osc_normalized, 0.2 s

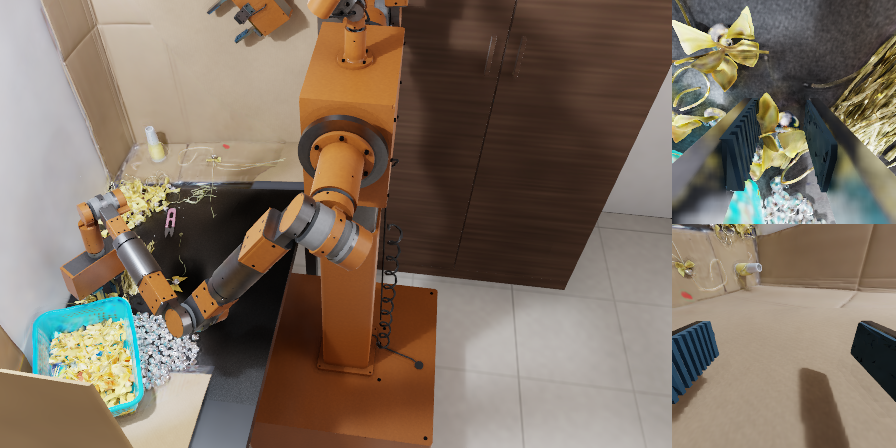R 376 -366 426, 78 -1 -63, 63 2 78, 88. L 565 226 21, 12 1 -99, -49 -87 -7, 28. Camera -106 989 1196, 10 -67 -74, -99 -14 0

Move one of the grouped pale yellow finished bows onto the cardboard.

[0.000, 0.000, 0.000, 0.000, 0.000, 0.000, -1.00, -0.052, -0.102, 0.200, -0.015, -0.004, -0.031, 0.51]
